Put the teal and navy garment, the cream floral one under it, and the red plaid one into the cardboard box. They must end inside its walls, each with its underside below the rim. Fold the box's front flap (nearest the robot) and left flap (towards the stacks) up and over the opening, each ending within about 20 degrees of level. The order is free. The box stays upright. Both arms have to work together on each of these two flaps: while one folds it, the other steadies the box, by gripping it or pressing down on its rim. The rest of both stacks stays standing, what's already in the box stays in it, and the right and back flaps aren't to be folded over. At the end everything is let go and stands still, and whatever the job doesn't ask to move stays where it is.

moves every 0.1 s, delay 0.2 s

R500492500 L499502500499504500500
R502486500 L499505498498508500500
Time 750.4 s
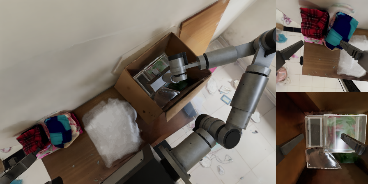C580 R522704306478594526578500562092e602606305 L354703199480595526578499563092e379694157

R502469500 L497508497497516502493
R502453500 L494511496496524503493
R502439502 L492514494495531503489
R504431503 L492516494494535503491e477495462
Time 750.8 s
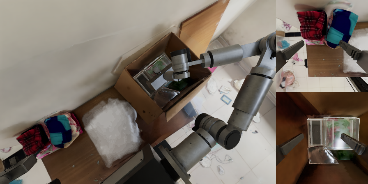C580 R522697306479594526578500563092e604604303 L353704199482595527587503550089e377694155

R505429504484498504500 L492516494493536504488e476492462
R507430503469495507500 L491516493493536504491
R509439505469496507500 L491516493494536503489
R509447504472497506500 L491516493494537504491
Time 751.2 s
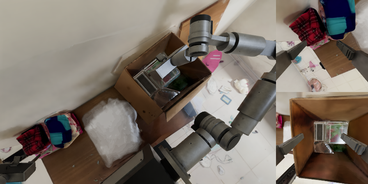C580 R523664307475596511576513564092e610600297 L349711197490596525599512491074e367691139

R506465503480498504500 L491516493494537504488
R504481501488499502500 L491516494494536504491
R502492501495500500500 L491514495494531504491
L492512495495526503493
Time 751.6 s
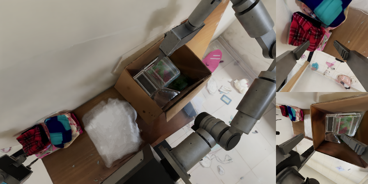C580 R526644309466591477570541558092e608602299 L345717195497598520576515437060e360686129

R502501500 L495508496497517502494
R502501500 L497505497498509501500
R502501499 L498503499499504500500
hold
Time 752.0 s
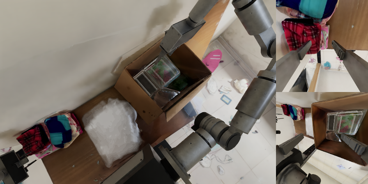C580 R526642309467591474570542557092e607601300 L342721193498599514549513414051e356681125

hold
hold
R494502497 L499505502504500503500
R488503493 L498509504507500506500
R474506485 L497517506512499510500
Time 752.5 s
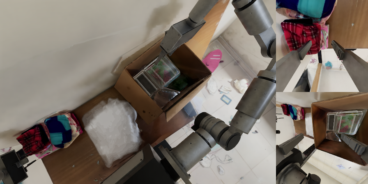C580 R526643309467591474570542557092e606601300 L342722193498599515546514413050e357682124

R462509478 L495522509518499514500
R451512471 L497523505510499508500
R443514467 L498521503502499502500
R444514469 L497515505
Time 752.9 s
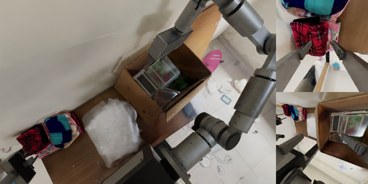C580 R513646302467591474571542557092e600599302 L340728197483593534543538418050e365690112

R447515471 L498513503
R458512478495506499500 L499507501500500499460
R467510483490513498500 L500502500500500499460
R466511484485522496500 L499500500500500500460
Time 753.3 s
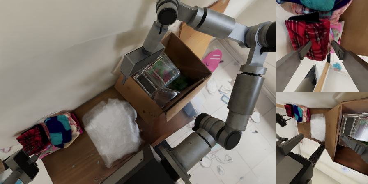C580 R490652289467590473572543555092e584595306 L339734199481592535543540419045e368693110

R462513483480529495500 L499500500500500500474
R461514484479531495500 L500501500500500500483
R461515483479531495500 L500501499499500500486
R461515484479531495500 L500500499499500500487
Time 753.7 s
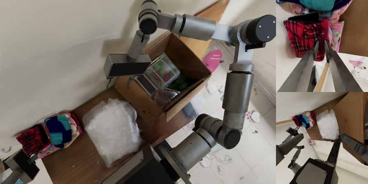C580 R474656282460584465587547513092e575597308 L339734199482592535543540419014e368693110

R460515485479531495500 L499500500500500500488
R460515485479531495500 L500501500500500500488
R460515485479531495500
R465512487482527496500
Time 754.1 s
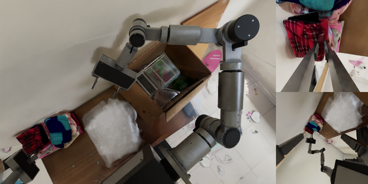C580 R456663276447575461582536456092e567600309 L339734199482592535543540419012e368692110

R472511488484522496500
R481508491489515497500
R488504495494509498500
R494502498498504499500
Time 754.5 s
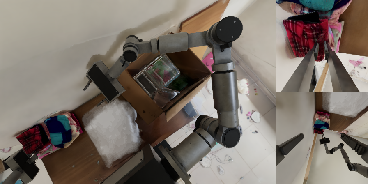C580 R443667272437569464562516423092e560600309 L339734199482592535543540419012e368692110

hold
hold
hold
L499494502
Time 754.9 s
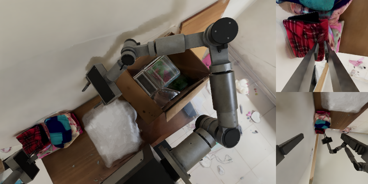C580 R440669270436568465556510418092e558599308 L339734199482592535543540419012e367692111

L498488504499500500490
L496474507498499499490
L493462511497499498492
L489451518499499498492
L486443522502498499492
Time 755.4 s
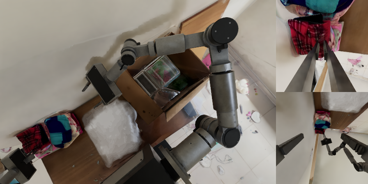C580 R440669270436568465556510418092e558599308 L338727201483593532544536418009e363689117

L490439523504498498492
L494437523506497497492
L511441522509497494492
L527445521510497490492
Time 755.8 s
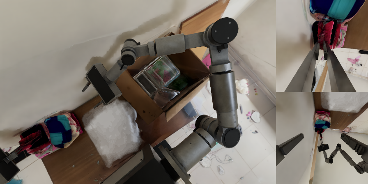C580 R440669270436568465556510418092e558599308 L334707208484593533546536419009e354678130

L542465527509500487492
L552482533509502486492
L556489535509503485492
L556491535509503485492
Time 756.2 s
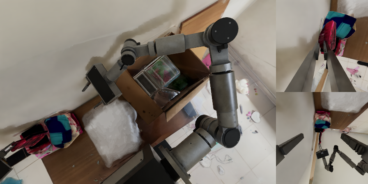C580 R440669270436568465556510418092e558599308 L347685220499589546556539427009e353671144

L552495531507503487492
L547497526506503488492
R497504498 L543498523505501490492
R494507496 L540500521504500492492
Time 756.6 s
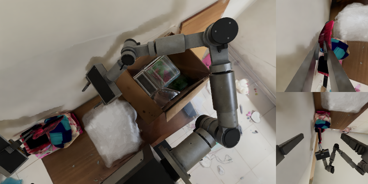C580 R440669270436568465556510418092e557599308 L370681234519581555561535429009e361677155

R487515492 L540501519504501492492
R480522489 L540502518504501492492
R479525487 L539502518503500493492
R479525486 L537502517503500493492e526514513
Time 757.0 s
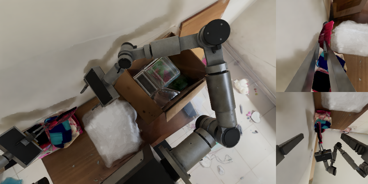C580 R436673268435568465556511418092e553601308 L388681242530574560564531430009e369683161

R485518490 L527501512503501494492
R491510494 L516501507502500496492
R496505497 L508500504
R499502499 L502500501
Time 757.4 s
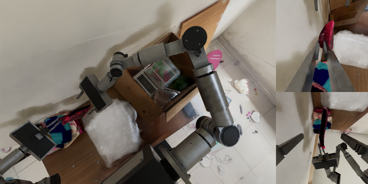C580 R428682263436568465556510418092e543605307 L401682248537568563566528431009e378688165

hold
hold
hold
R497504498
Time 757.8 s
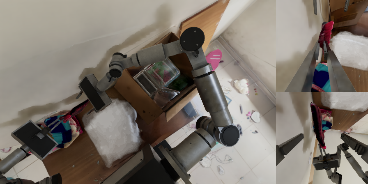C580 R427682263436568465556510418092e542606307 L402682249537568563567528431009e379689165

R493508496
R487514492
R483518490
R484519489
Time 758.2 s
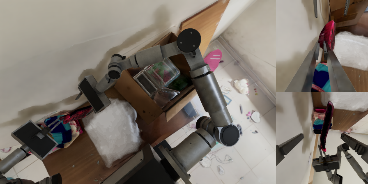C580 R425685262436568465556510418092e539608306 L402682249537568564567528431009e379689165

R484518490
R487514492
R491510494
R496505497500500500460
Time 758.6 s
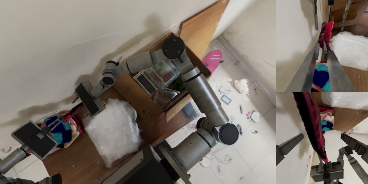C580 R418692258436568465556510418092e531613304 L402682249537568564567528431009e379689165

R499502499500500500460
R500500500500500500460
R500500499500500500460
R500500500500500500460
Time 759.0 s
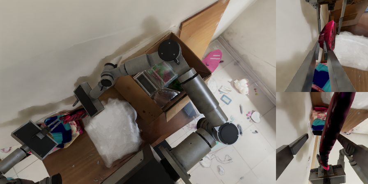C580 R416694257436568465556510418063e529615303 L402682249537568564567528431009e379689165

R500500500500500500460
R500500500500500500470
R500500500500500500483
R500500500500500500485
